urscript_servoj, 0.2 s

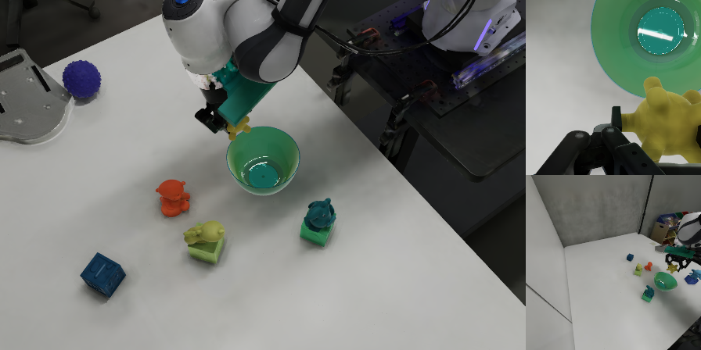R joints 5 32 -14 -119 10 137 64, 519 -83 146, -21 2 -98, 96 20 -20, 58. Camera 858 491 1042, -29 -42 -86, -82 58 0
servoj([0.0888, 0.5656, -0.2376, -2.0771, 0.1807, 2.3947, 1.1136])
rq_move(86)

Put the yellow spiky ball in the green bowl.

servoj([0.1698, 0.4390, -0.2334, -2.2724, 0.1929, 2.5808, 1.2065])
rq_move(201)
